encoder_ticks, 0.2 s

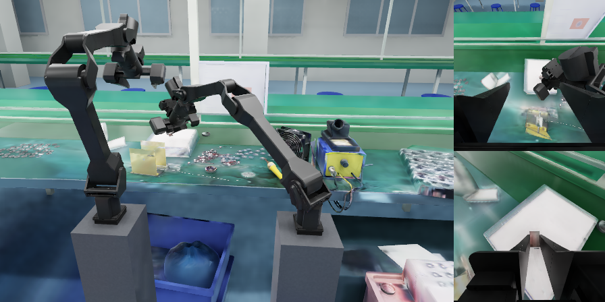R joints 44 147 131 -31 0 0, 470 210 73, 49 48 -73, 70 -72 0, 12. L joints 2 70 73 -45 0 1, 352 261 273, 74 3 -67, 3 -100 -1, 86. Camera -655 -105 462, 92 8 -38, 8 -100 0
2552,3719,3540,1695,2051,2050,12,2066,2848,2882,1538,2043,2055,86

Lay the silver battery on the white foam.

2551,3722,3526,1710,2050,2051,0,2066,2848,2882,1538,2043,2055,86
